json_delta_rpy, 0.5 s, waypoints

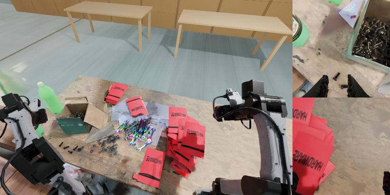R 274 -347 323, 50 2 -87, 1 -100 -1, 94. L 352 580 238, 51 17 -84, 36 -93 3, 24. Camera -123 46 867, 70 -3 -71, -5 -100 0

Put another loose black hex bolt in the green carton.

{"right": {"position": {"x": 0.0, "y": 0.2, "z": 0.1}, "rotation": {"roll": 0.0, "pitch": 0.0, "yaw": 0.1}}, "left": {"position": {"x": -20.8, "y": 10.4, "z": -46.6}, "rotation": {"roll": 5.3, "pitch": -1.8, "yaw": -16.6}, "grip": 0.27}}
